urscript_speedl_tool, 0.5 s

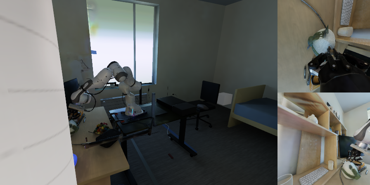R -682 619 1170, -43 88 -17, -82 -47 -33, 21. Camera 784, 0 29 96, 100 0 0

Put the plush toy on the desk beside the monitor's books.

speedl(in_tool([-0.001, 0.000, 0.000, 0.00, 0.00, 0.00]), a=5)
rq_move(255)
